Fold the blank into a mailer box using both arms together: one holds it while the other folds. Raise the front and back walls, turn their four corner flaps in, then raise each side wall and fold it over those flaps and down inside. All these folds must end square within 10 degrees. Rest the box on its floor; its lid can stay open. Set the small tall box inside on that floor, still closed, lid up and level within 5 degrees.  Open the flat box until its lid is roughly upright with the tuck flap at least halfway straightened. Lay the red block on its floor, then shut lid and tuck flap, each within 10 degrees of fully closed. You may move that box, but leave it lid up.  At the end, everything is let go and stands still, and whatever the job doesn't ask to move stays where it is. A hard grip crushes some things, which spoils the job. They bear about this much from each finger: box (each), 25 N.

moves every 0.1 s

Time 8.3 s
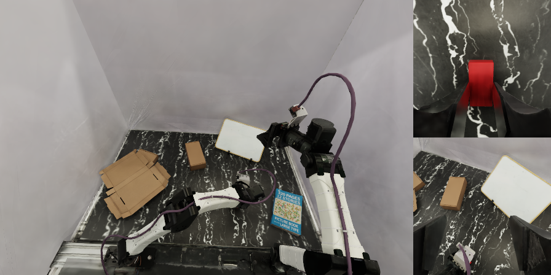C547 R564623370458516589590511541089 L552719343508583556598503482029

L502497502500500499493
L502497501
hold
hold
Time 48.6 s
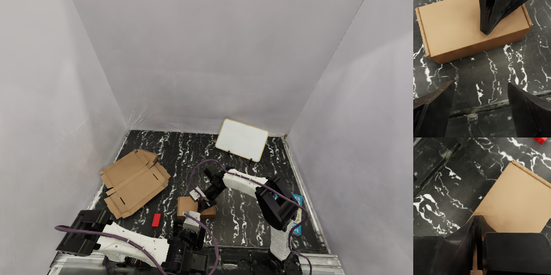C547 R499707320430549448440499580002 L497696304520552583597502476054

R495479525499503498500 L476479501497498501468
R497482527498503498500 L471481504495496499494
R498483526497503497500 L465486507494495499500
R496482527498503497500 L463490509493494500500
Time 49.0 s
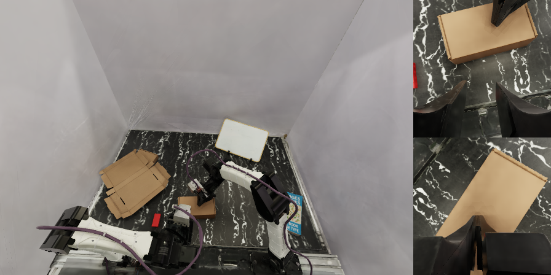C547 R498706328431551448443505582002 L489687306520554582598495479036

R497483530498503497500 L458492509492495500500
R498482529498503496500 L454498509491496502500
R497481528498503497500 L455502507491498504500
R497483529498503497500 L456501507491498503500
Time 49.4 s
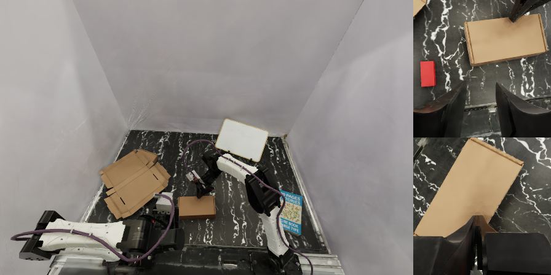C547 R498706337432553449446511583002 L477680312518558579598486488036

R497485528499503497500 L458500508491498502500
R496485527500503498500 L463502507491498502500
R497492522 L467503506492498502500
R498497517500502500500 L475505503492500503500
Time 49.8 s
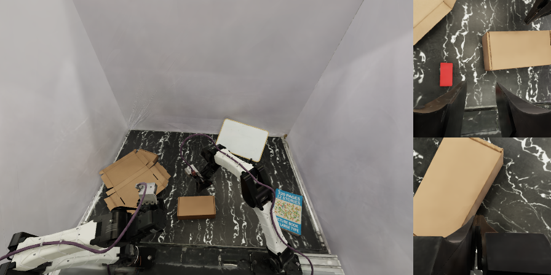C547 R497707344434555450448514584002 L465676317516561578598480496036

R498497513 L482506501493501503500
R498499510 L492507498494503503500
R497497508502501503500 L500508496496505503500
R496496507503501504500 L504508496496505502500
